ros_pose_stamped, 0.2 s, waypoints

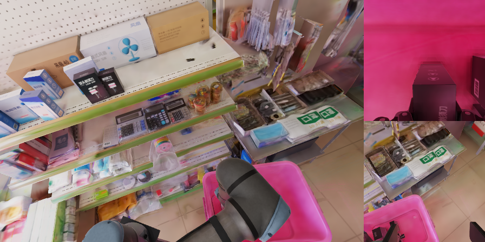R 378 -357 142, 49 -1 -87, 2 -100 2, 88. L 308 -151 -770, 0 0 -100, -41 91 0, 44. Camera 71 3 468, 53 31 -79, 31 -94 -16
right_pose: {position: {x: 0.3780, y: -0.3567, z: 0.1420}, orientation: {x: 0.967, y: 0.012, z: 0.255, w: 0.007}}
right_gripper: {position: 0.0875}
left_pose: {position: {x: 0.3081, y: -0.1509, z: -0.7703}, orientation: {x: -0.209, y: 0.978, z: 0.001, w: 0.002}}
left_gripper: {position: 0.0442}

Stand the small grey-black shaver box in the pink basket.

right_gripper: {position: 0.0876}
left_pose: {position: {x: 0.3082, y: -0.1510, z: -0.7700}, orientation: {x: -0.208, y: 0.978, z: 0.001, w: 0.002}}
left_gripper: {position: 0.0640}
